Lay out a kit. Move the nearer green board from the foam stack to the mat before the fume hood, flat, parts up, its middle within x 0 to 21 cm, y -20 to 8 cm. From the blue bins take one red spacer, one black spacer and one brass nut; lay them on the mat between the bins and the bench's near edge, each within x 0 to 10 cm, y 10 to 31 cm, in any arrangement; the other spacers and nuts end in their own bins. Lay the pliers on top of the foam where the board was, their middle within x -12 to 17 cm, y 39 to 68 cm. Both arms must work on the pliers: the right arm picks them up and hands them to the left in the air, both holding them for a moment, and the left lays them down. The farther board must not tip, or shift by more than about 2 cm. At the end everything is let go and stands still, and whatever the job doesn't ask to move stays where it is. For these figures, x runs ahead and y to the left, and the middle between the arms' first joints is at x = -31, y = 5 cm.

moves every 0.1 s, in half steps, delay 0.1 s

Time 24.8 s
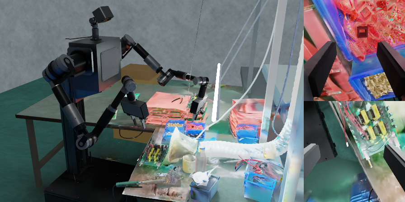C521 R484685634520595524578499437058e422687596 L571716723482598511448500414036e531649786

hold
L496518495500496500495
L492536490500494500495
L490538495500498500492
L489534500500500500492
L492528501500500500492
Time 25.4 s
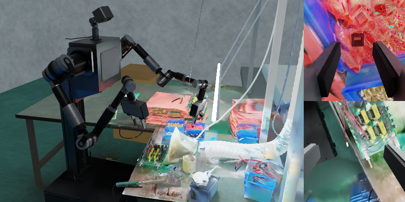C521 R484685634520595524578499437058e422687596 L570722722482598510450500413027e530651785

L494522502500500500494
L497516503
L497514503
L498508501501500502495
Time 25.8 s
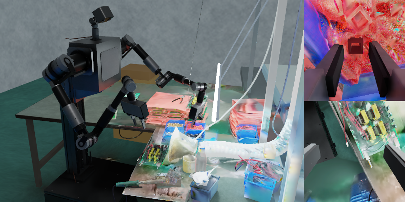C521 R484685634520595524578499437058e422687596 L569726722482598510450500413021e529653785

L498502501501500502495
L500500500500500500492
L500500500500500500492
L500500500500500500494
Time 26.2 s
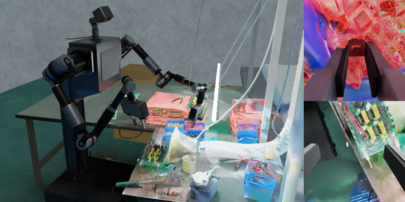C521 R484685634520595524578499437058e422687596 L569727723481598510451500413012e528653785

L500502500500500500495
L500500500500500500495
L500500500500500500495
L502488499500500500506
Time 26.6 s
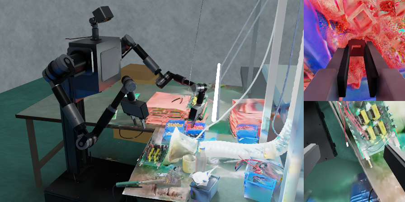C521 R484685634520595524578499437058e422687596 L569727723481598510451500413011e529653785

L504474499
L507462495
L509458495
L509462495
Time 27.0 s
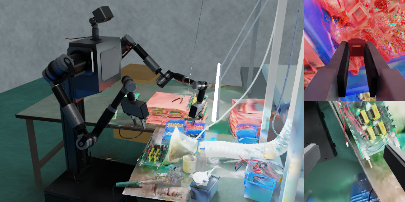C521 R484685634520595524578499437058e422687596 L569722722481598511450500413011e530651785

L507468495
L504482499
L502494499
hold
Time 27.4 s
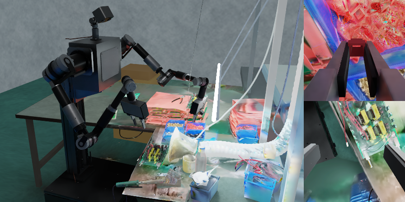C521 R484685634520595524578499437058e422687596 L570717721481598510450500413011e531649785

hold
L505486515
L513470531
L520452557
L521440571
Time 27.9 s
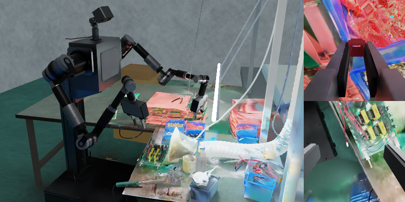C521 R484685634520595524578499437058e422687596 L572712726481598510450500413012e532648788

L483452572
L442466565
L413490548
L403504532e457564547
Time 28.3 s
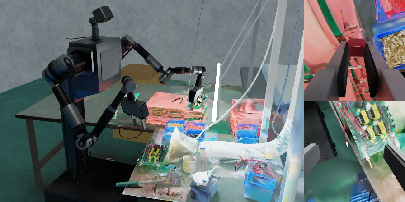C521 R484685634520595524578499437058e422687596 L565702739482598510451500413012e531651802

L397516509e450566522
L396522488
L399528472
L402530463
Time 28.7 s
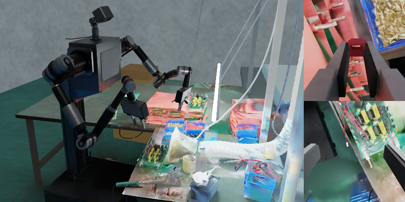C521 R484685634520595524578499437058e422687596 L544705740482598510451500413011e522663807

L402530458
L402530456
L409542460
L417550464
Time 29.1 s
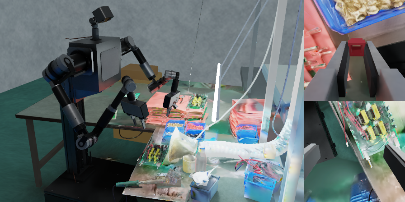C521 R484685634520595524578499437058e422687596 L524711732482598510451500413011e514672802

L447568481e445544490
L472584493e448542502
L485576499
L492558503
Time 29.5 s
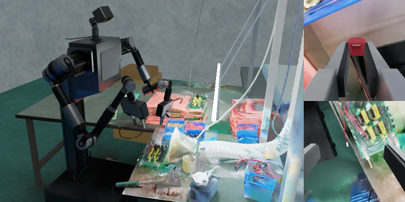C521 R484685634520595524578499437058e422687596 L515726728482598510450499413012e504680801

L499542503
L499532503e475516496
L500522500e474518492
L495518498
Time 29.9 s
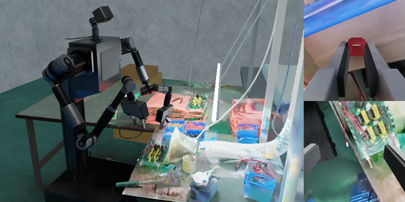C521 R484685634520595524578499437058e422687596 L515734728482598510450500413012e501682802

L498510501500500500514
L500502500500500500510
hold
hold
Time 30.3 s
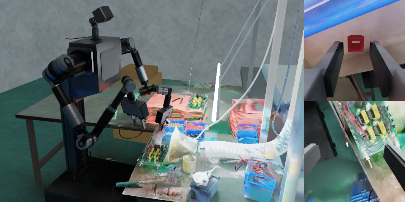C521 R484685634520595524578499437058e422687596 L514736728482598510450500413022e499683801

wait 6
L500474500
L501448502
L512420498499500498504
L523402498
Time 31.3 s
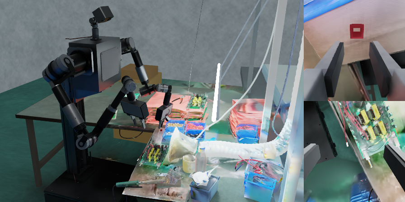C521 R484685634520595524578499437058e422687596 L514729729481598511450500413023e501682800

L549410495494512496500e536474477
L571426496490526491500e545466490
L595456498486540484500
L613482501483552481500
